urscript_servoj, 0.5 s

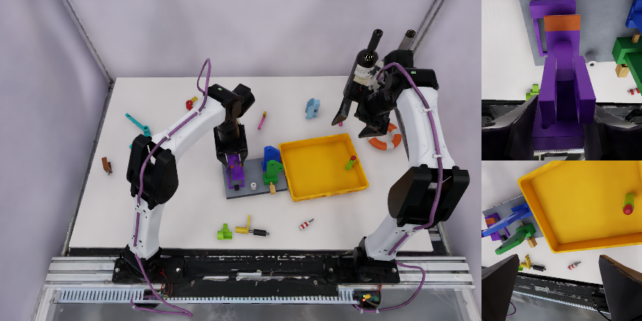R joints -5 98 100 -72 -19 16, 351 -269 233, 34 30 -89, -23 -89 -39, 84. L joints -36 120 109 -78 3 -43, 293 57 133, -2 -5 -100, 13 -99 5, 36. Camera -170 12 970, 49 3 -87, 1 -100 -3
servoj([-0.0924, 1.7144, 1.7539, -1.2633, -0.3268, 0.2863]) # right
rq_move(0) # right
servoj([-0.6210, 2.0946, 1.9096, -1.3681, 0.0480, -0.7518]) # left
rq_move(146) # left

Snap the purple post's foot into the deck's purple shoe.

servoj([-0.6236, 2.0782, 1.8670, -1.3656, 0.0441, -0.7544]) # left
rq_move(255) # left
